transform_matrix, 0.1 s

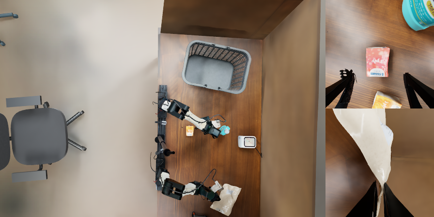R 419 -416 133, 76 -48 -44, 29 -35 89, 10. L 329 113 91, 24 8 -97, 28 -96 -1, 82. Camera -56 186 2009, 3 2 -100, 100 3 3
right matrix: 0.580 0.292 0.760 0.419 0.804 -0.351 -0.479 -0.416 0.127 0.890 -0.438 0.133; gripper: 0.010
left matrix: 0.929 0.284 0.236 0.329 0.274 -0.959 0.076 0.113 0.248 -0.006 -0.969 0.091; gripper: 0.082

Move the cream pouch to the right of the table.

right matrix: 0.579 0.298 0.759 0.434 0.807 -0.343 -0.481 -0.447 0.117 0.891 -0.439 0.110; gripper: 0.007
left matrix: 0.930 0.284 0.235 0.329 0.273 -0.959 0.076 0.113 0.247 -0.006 -0.969 0.090
